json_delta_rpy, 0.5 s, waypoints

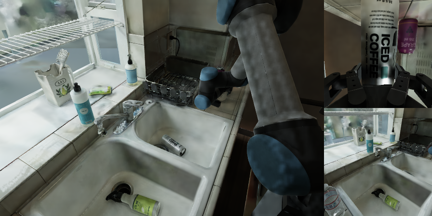R 362 -601 128, -17 -98 -7, 99 -17 0, 55. Camera 240 399 672, 37 -69 -62, -88 -48 0

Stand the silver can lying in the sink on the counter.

{"arm": {"position": {"x": -0.5, "y": 0.0, "z": -10.3}, "rotation": {"roll": 0.0, "pitch": 0.0, "yaw": -0.1}, "grip": 0.68}}
